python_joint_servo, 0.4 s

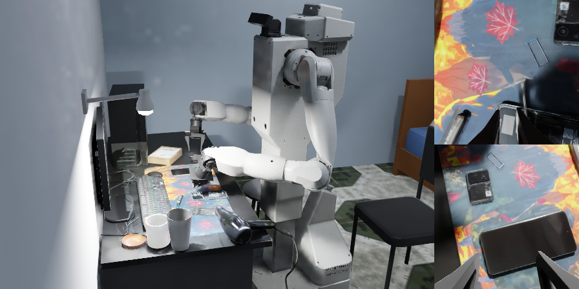R joints 15 -29 0 124 35 -40 84, 387 -206 124, 19 46 -87, 93 -37 0, 55. L joints 10 32 -37 -106 -24 28 63, 459 34 49, 14 -54 -83, -98 2 -17, 16. Camera 950 1706 879, -31 -89 -34, -94 33 0
right.servo_j([0.265, -0.502, -0.005, 2.165, 0.605, -0.700, 1.470])
right.gripper.move(0.055)
left.servo_j([0.170, 0.561, -0.645, -1.843, -0.426, 0.488, 1.099])
left.gripper.move(0.016)

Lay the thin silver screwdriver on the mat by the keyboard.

right.gripper.move(0.056)
left.servo_j([0.125, 0.573, -0.628, -1.870, -0.428, 0.527, 1.069])
left.gripper.move(0.017)
